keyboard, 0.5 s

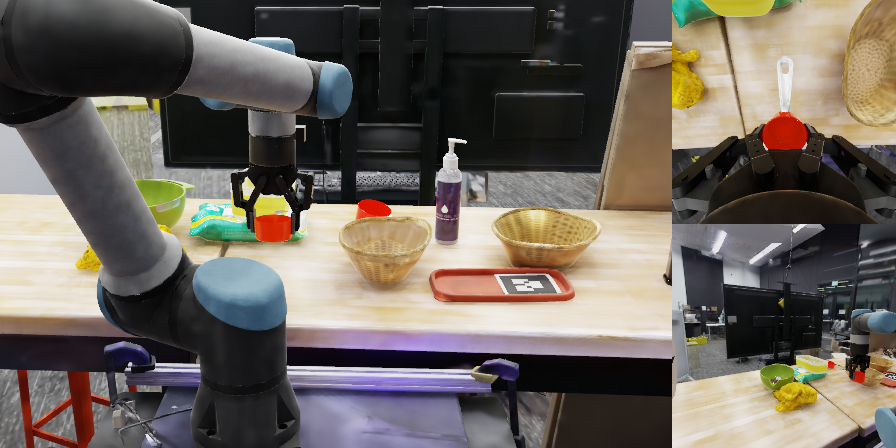R -104 445 1202, -1 100 -6, 100 0 -9, 59. Camera 563, 0 35 94, 100 0 0

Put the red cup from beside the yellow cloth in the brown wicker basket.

> d115 f7 w33 i3 e1 x40
